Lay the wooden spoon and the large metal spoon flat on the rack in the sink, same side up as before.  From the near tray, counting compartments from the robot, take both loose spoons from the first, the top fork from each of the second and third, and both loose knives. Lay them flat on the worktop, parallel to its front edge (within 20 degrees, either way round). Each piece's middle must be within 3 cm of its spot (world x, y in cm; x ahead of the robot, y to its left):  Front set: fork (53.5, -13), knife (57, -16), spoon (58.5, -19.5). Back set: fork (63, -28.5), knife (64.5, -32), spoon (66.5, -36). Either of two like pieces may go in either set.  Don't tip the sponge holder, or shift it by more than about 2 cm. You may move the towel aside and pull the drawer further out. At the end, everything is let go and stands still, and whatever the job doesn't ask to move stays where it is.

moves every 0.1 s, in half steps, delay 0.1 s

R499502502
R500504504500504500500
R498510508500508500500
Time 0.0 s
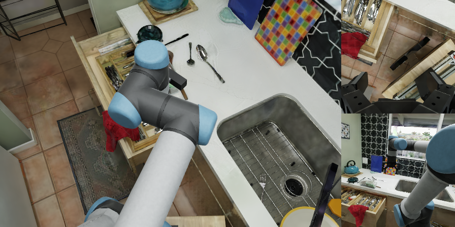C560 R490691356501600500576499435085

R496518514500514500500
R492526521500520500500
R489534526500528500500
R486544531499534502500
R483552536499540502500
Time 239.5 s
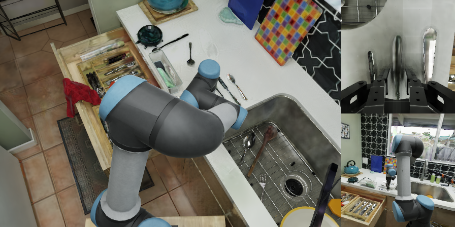C560 R533762405500600500411500454022

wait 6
R500486500
R500472500
R500438500
R500406500
R500368500500500500540
R500340500500500500540
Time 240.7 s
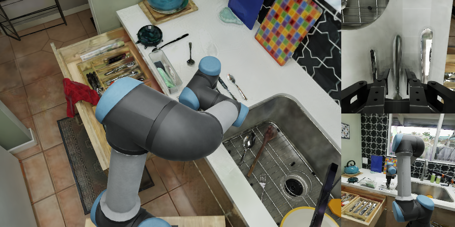C560 R533754405500600500411500454022

R500320500500500500540
R500356500500500500540
R499350497500500500540
R499344497500500500537
R499328497500500500524
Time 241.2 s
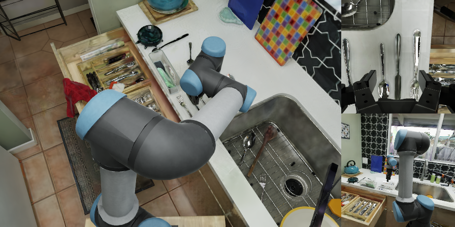C560 R534731405500600499411499454061

R499360497501500498523
R499400497501500498516
R499438497
R499466497
R499482497
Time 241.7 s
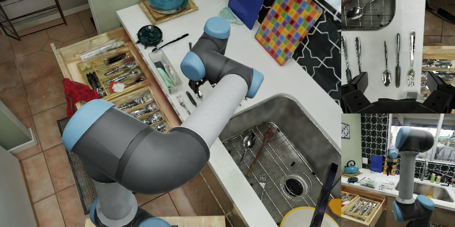C560 R534715405500600500411500454085

R499488497
R501492498
R500496500
hold
hold
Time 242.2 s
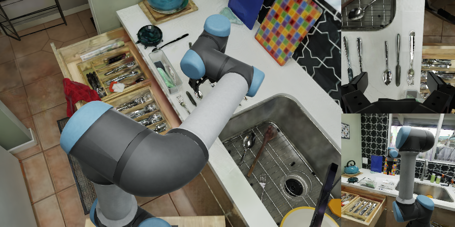C560 R534714405500600500411500454085

hold
hold
hold
hold
hold
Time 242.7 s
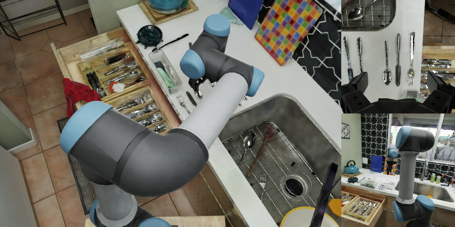C560 R533714405501600500411500454085

hold
hold
hold
hold
hold
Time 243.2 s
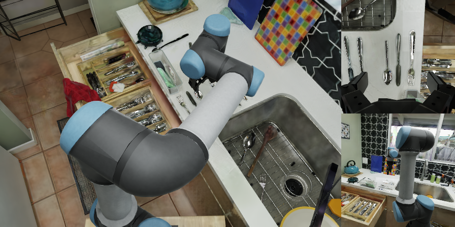C560 R534714405501600500411501454085

hold
hold
hold
hold
hold
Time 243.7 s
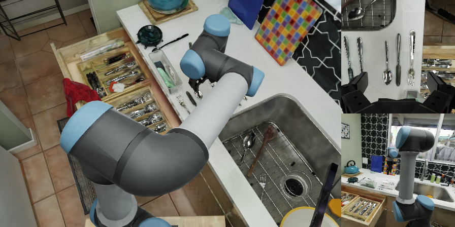C560 R534714405501600500411500454085

done
